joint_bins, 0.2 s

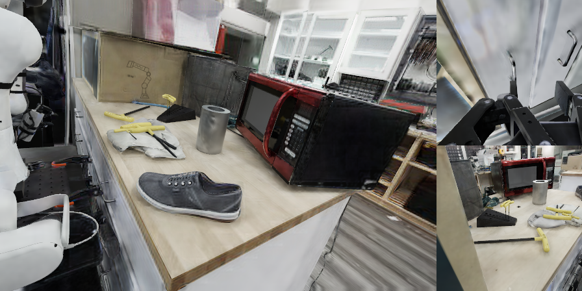R joints 76 49 17 -127 -130 101 95, 138 576 -103, 75 60 -28, -41 8 -91, 48. Camera 127 -662 311, 61 70 -37, 78 -59 19

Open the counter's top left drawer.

127 130 120 131 112 131 127 130
